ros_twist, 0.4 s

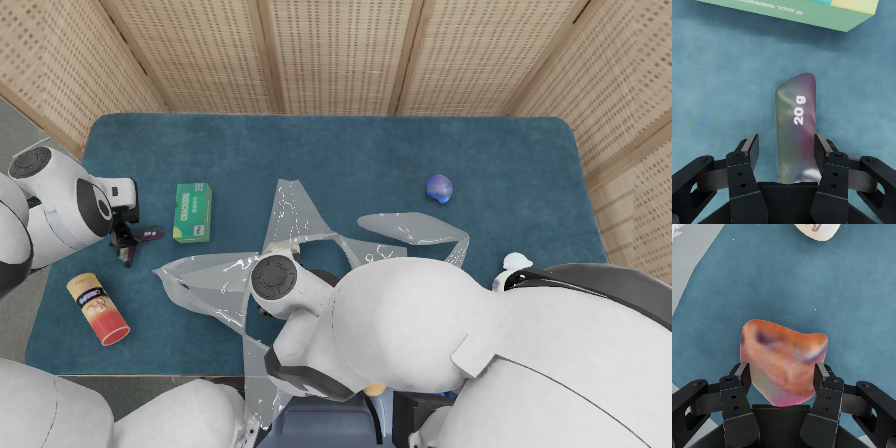R 248 113 31, 0 1 -100, 38 -93 -1, 53. L 401 535 29, 0 0 -100, -94 -34 0, 49. Camera 139 16 881, 35 2 -94, 8 -100 1

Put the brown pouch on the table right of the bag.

right_twist: {linear: {x: -0.001, y: 0.000, z: 0.072}, angular: {x: 0.00, y: 0.00, z: -0.01}}
right_gripper: {position: 0.013}
left_twist: {linear: {x: 0.000, y: 0.000, z: 0.000}, angular: {x: 0.00, y: 0.00, z: 0.00}}
left_gripper: {position: 0.049}
